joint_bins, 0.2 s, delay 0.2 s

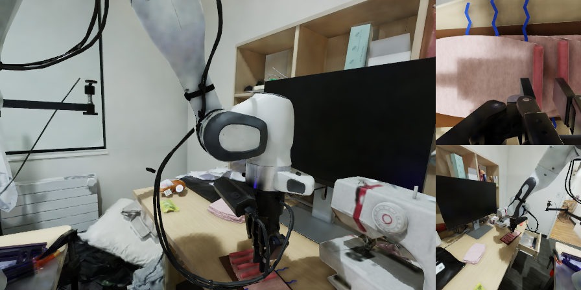R joints -13 24 -6 -129 4 153 -8, 506 -182 65, -2 -1 -100, 22 98 -2, 23. Camera 206 -477 374, 52 84 -15, 85 -52 3

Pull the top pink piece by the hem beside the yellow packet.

128 128 128 128 128 128 128 65
